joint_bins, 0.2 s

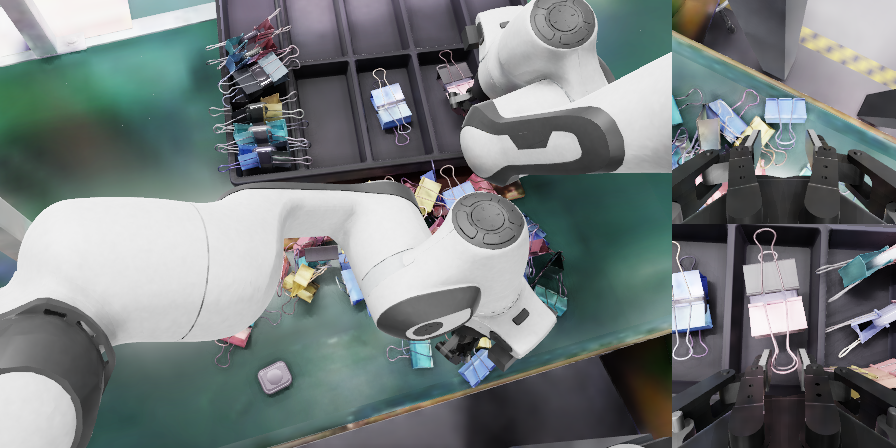R joints 12 19 -9 -129 -3 165 -34, 607 -277 115, 28 -4 -96, -8 -100 2, 23. L joints -164 -49 110 -129 48 134 23, 259 -146 88, -21 -11 -97, -44 90 0, 40. Camera 158 89 936, 36 -10 -93, -27 -96 0

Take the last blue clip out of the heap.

128 128 128 128 128 128 128 1 128 130 128 128 129 128 128 120
